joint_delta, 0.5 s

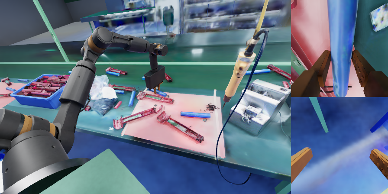R joints 116 -88 74 75 -9 -50 -157, 571 -439 -232, 66 -3 -75, -4 -100 1, 72. L joints -39 60 70 -60 -145 63 -92, 635 559 23, -1 0 -100, 100 3 -1, 26. Base. Head 46 42. Camera 127 39 554, 49 62 -61, 70 -70 -15

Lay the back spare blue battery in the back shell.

L461501502498500541491496
